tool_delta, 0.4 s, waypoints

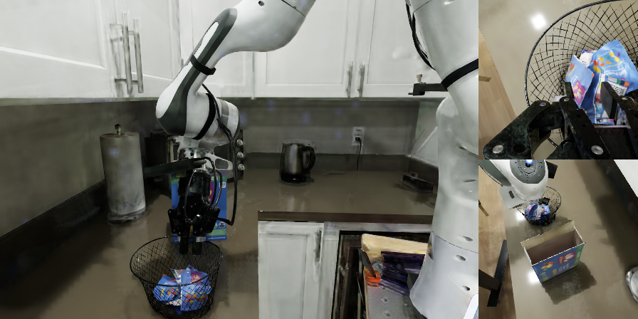R -106 324 528, -2 85 -52, -83 28 48, 34. Camera 447, 0 23 97, 100 0 0

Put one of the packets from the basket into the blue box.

R493504542521487515499
